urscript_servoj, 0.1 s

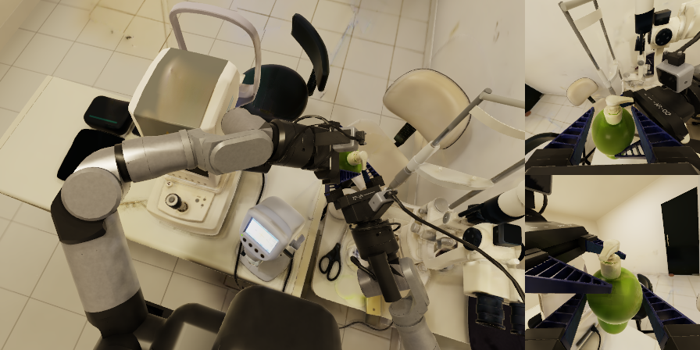R joints -18 -45 13 -131 -16 18 -46, 486 -91 361, 80 55 23, 59 -78 -20, 84. L joints 54 162 80 -90 -27 -23 -40, 478 -112 402, 31 -84 -45, -95 -23 -22, 71. Camera 139 11 1028, 35 10 -93, 28 -96 0
servoj([-0.3103, -0.7784, 0.2313, -2.2800, -0.2790, 0.3114, -0.8072]) # right
rq_move(47) # right
servoj([0.9344, 2.8205, 1.3992, -1.5730, -0.4680, -0.4073, -0.6939]) # left
rq_move(81) # left

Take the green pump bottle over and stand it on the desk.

rq_move(147) # right
servoj([0.9322, 2.8204, 1.3990, -1.5712, -0.4670, -0.4090, -0.6942]) # left
rq_move(182) # left
